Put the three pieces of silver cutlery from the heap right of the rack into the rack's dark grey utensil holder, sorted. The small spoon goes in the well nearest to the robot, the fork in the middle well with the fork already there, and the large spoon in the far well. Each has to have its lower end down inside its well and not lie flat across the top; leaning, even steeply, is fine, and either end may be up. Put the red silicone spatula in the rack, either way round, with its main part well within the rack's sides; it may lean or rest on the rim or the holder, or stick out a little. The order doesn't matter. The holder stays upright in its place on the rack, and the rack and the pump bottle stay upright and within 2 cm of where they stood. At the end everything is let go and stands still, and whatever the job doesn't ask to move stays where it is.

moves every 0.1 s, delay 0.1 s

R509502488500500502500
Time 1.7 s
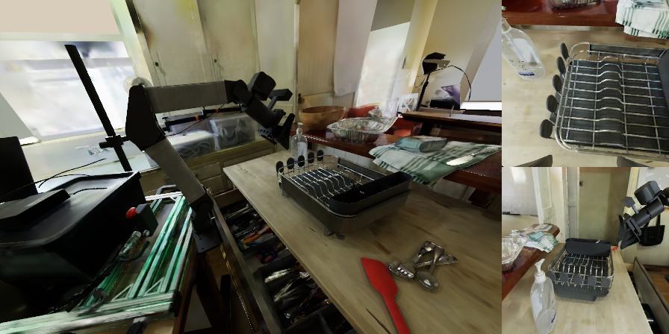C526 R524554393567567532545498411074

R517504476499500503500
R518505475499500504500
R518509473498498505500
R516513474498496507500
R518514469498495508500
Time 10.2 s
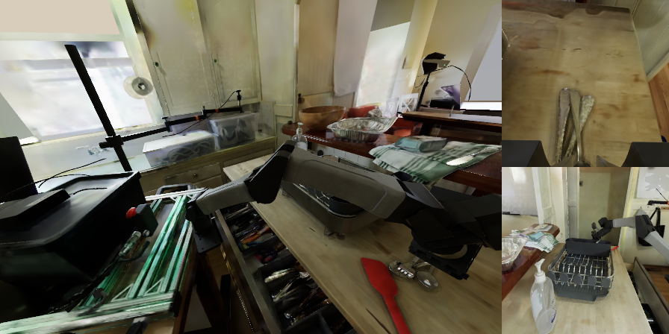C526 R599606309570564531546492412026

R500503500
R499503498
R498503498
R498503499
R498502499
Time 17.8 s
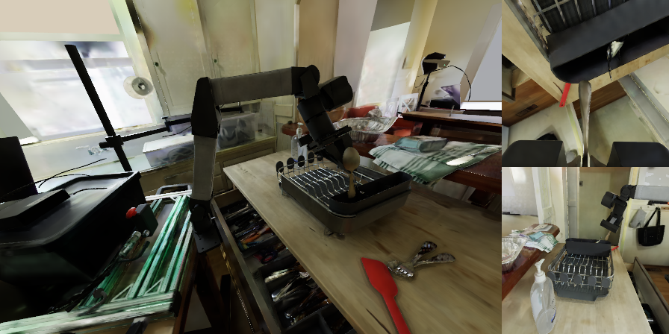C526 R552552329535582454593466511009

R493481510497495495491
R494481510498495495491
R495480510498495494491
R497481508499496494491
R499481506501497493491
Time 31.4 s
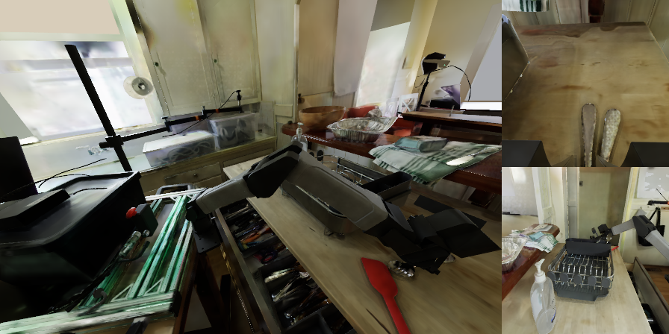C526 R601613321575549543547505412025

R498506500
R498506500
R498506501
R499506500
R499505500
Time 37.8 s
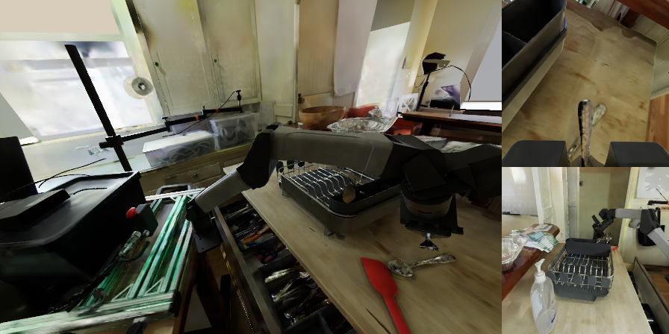C526 R592589315562570536569472434007

R486442506469488497493
R486442506469488497493
R486443507469489498493
R486444508470489498493
R485446509470489498493
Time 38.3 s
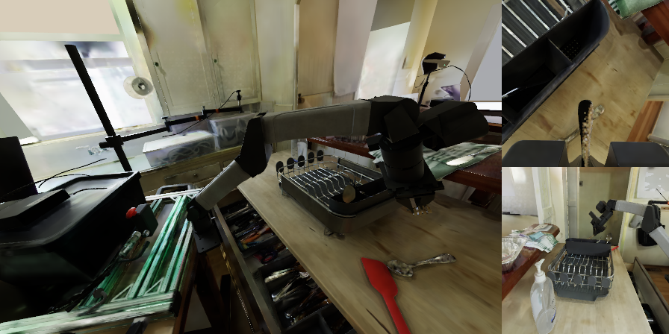C526 R588576323554581523581457460007

R482448509470489499493
R483447508470489499493
R483448508470488499493
R484449508471488498493
R482453507471488499493
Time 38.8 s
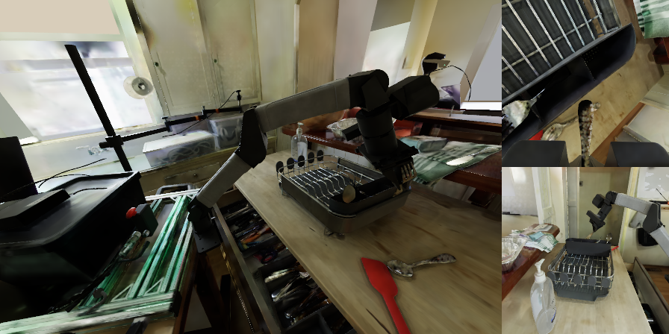C526 R583566332548587507587453489007

R482454506472488500493
R483459506472487501493
R484462506472487502493
R485465504474487502493
R487466502477489501493
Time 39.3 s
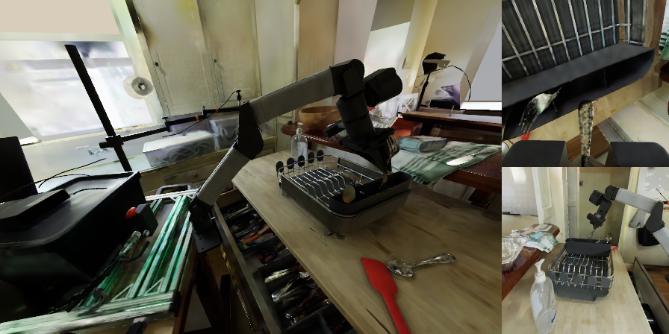C526 R579560339544590493589458515007

R488467498481491499493
R490469495485494498493
R491473495486494498493
R494476497486494498493
R494479499486492499493
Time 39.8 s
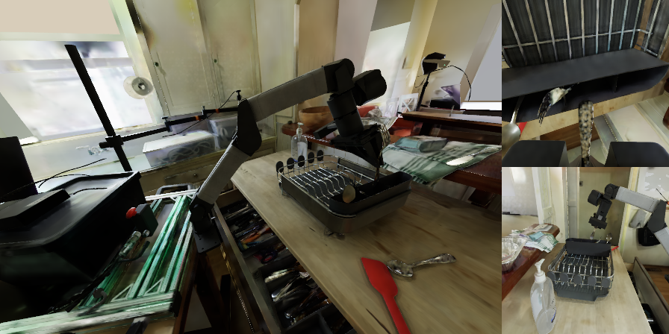C526 R576557342539590483589468533007

R496479501487492498493
R498477499490495497493
R500473495492497494493
R501472494494499493493
R500475494495499493493
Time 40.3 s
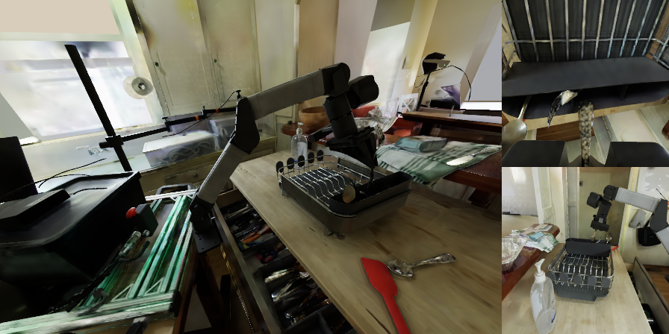C526 R575558343536591477587477543007

R500475494495500493493
R500475494496500493493
R501477495496500493493
R501482497498500494493
R502490499499500496493
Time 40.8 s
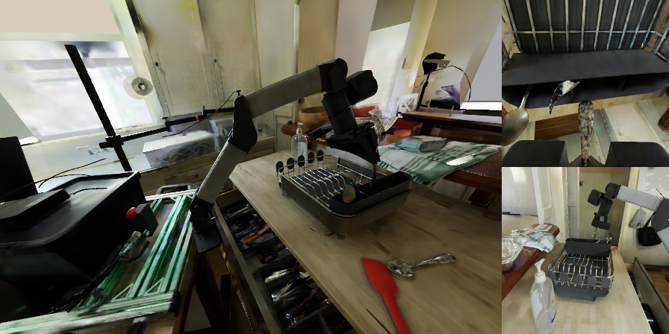C526 R574554342539588474586475544007

hold
R502507501
R501508501
R501507501
R501507501
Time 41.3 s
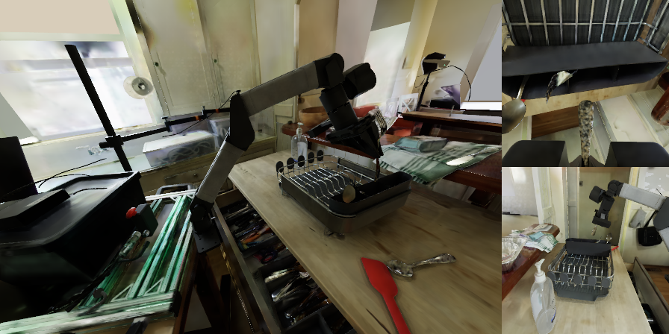C526 R575551341543586473585472544007

R501507501
R501507501
R501506501
R501506501
R500506501
R500504501
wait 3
R500503502
R502504503
R503509503
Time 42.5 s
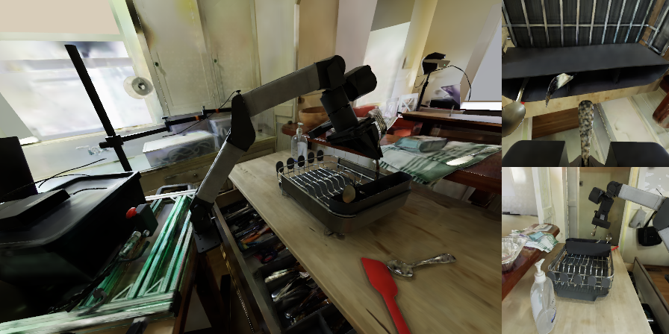C526 R575552342542587474585473544007

R505512502
R507519501
R510519500
R513521500501500496493
R515517500501500494493
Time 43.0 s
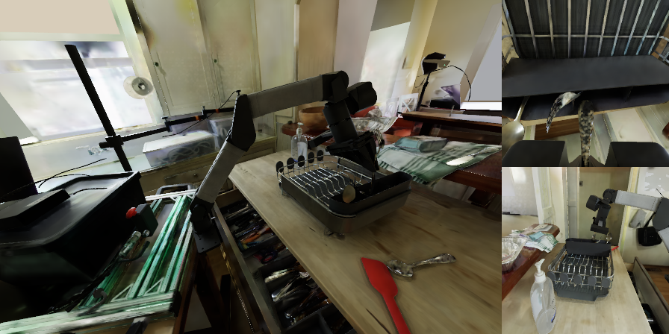C526 R575563342536590473587479545007

R514505499501501492493
R514501499501501491493
R514500499501501491493
R512504498500501493493
R509500498500501494493
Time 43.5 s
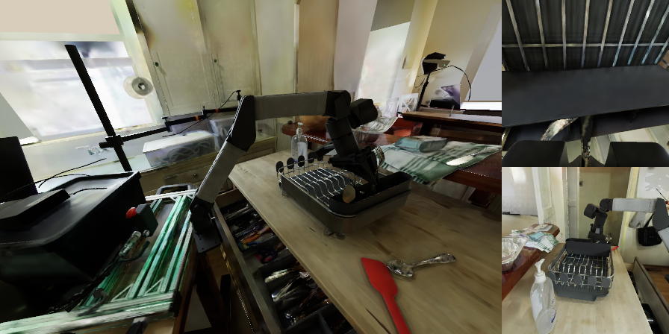C526 R578572343536589474587478545007

R509498498500501494493
R509498497500501494493
R507500497500501495493
R507501497500501496493
R506499497500501496493
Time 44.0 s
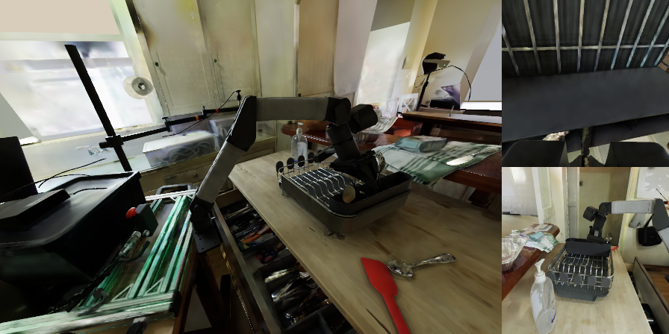C526 R580575343538589474586476545007

R506500497500501496493
R506503498
R504502498
R504499498
R504498497
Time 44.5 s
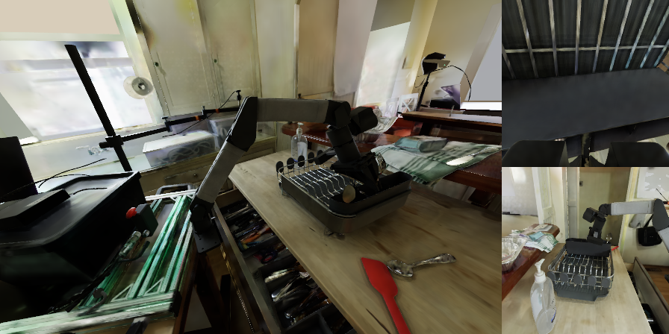C526 R581577343540588474586475545007

R503498497
R503498497
R502498498
R501499498
hold
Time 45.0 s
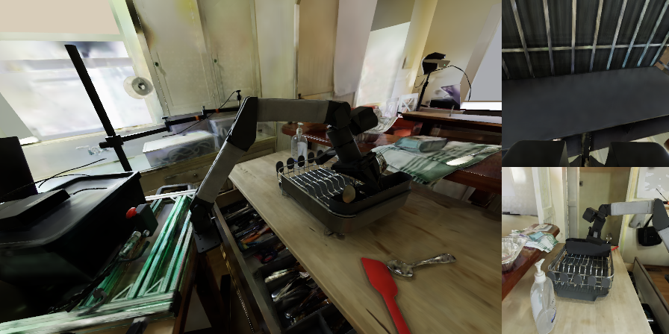C526 R582576343541587474585473545007

hold
R500498499
R500498499
R500498499
R500498499
R500498499
R500498499
R500498499
R500498499
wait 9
R500499500500500500519
R500499500500500500519
R500500500500500500518
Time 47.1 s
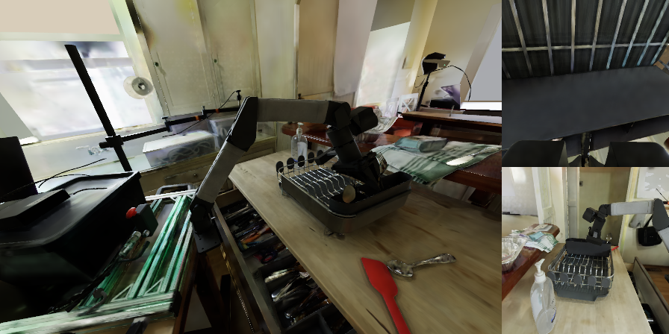C526 R582576343541587474585473545008

hold
R499502500
R499502500
R499502500
R495497501
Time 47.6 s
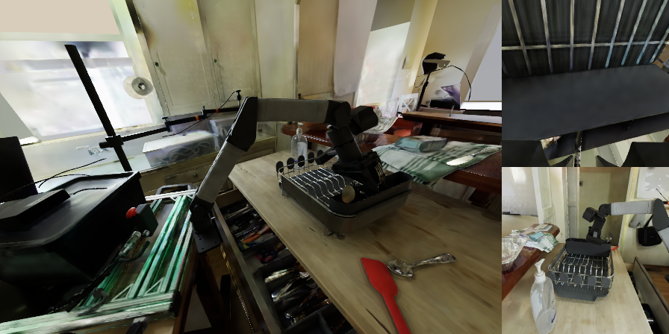C526 R582576343542587473585473545026

R491492503
R485483505
R478474507
R471462509
R466454511
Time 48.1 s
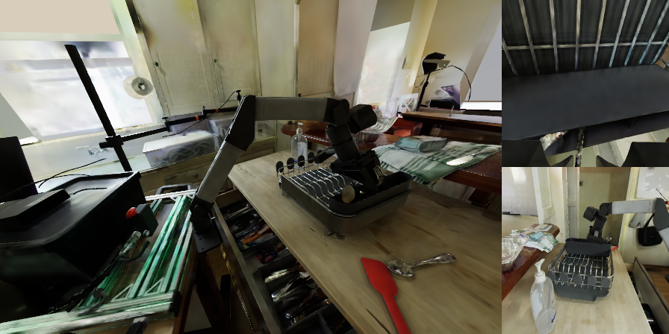C526 R580573343540588473586474545026

R473459507506504497500
R480468501512509496500
R491481494517513495500
R496490490521515494500
R499498488523516494500
